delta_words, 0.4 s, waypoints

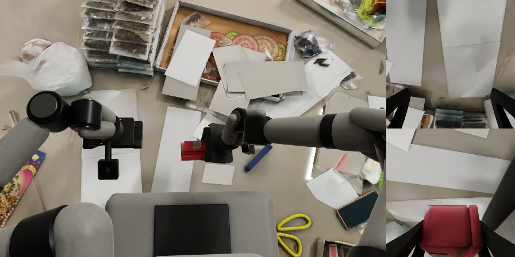R 83 811 205, -42 91 -1, 2 0 -100, 49. L -148 723 203, -2 100 1, -100 -1 -3, 89. Camera 999, 6 95 32, 100 -6 0

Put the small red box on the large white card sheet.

R left 12 up 2 away 1 tipaway 0 close 41 L close 1
